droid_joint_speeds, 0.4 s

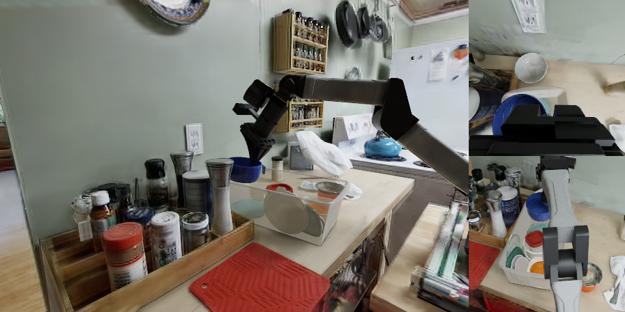R joints 29 141 148 -61 12 20, 508 263 144, 60 11 -79, 12 -99 -5, 3. Camera 23 757 312, 74 -64 -21, -65 -76 -2

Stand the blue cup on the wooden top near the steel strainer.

[-0.02, -0.31, -0.08, -0.14, -0.01, -0.03, 1.00]
